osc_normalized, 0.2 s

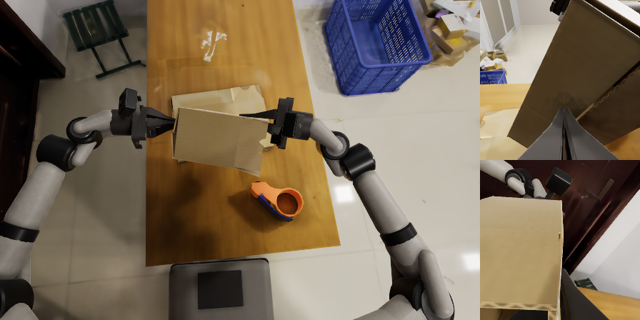R 541 -92 312, 22 98 -2, 87 -18 46, 3. L 559 56 257, -1 -99 -14, -100 1 0, 1. Base. Camera 275 -45 848, 31 -5 -95, -6 -100 4

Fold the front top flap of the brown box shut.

[-0.001, 0.022, 0.008, -0.092, 0.025, -0.006, 1.00, -0.035, 0.203, 0.000, 0.019, 0.004, 0.048, 0.71, 0.000, 0.000, 0.000]
